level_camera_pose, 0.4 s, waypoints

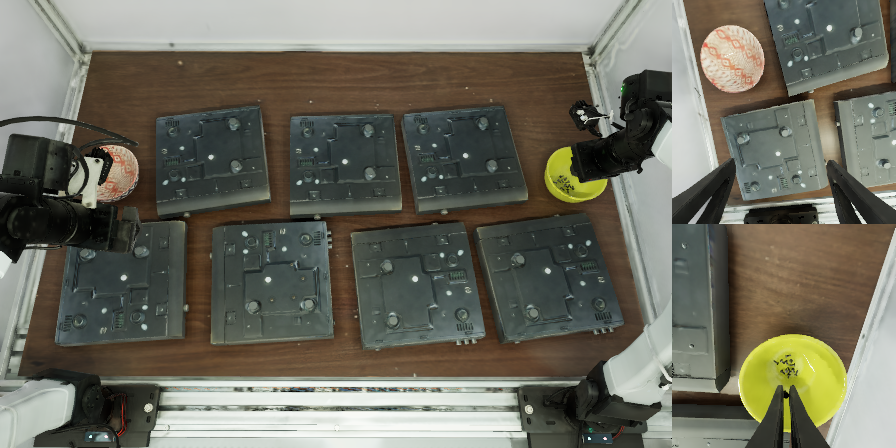R 452 792 417, -5 97 23, 98 0 20, 4. L -355 699 267, 4 95 32, 99 0 -14, 88. Camera 861, 0 93 36, 100 0 0
R613698354495597523598500520004 L411675317504595532599500486088

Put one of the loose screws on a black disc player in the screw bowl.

R613703354496597523599500517000
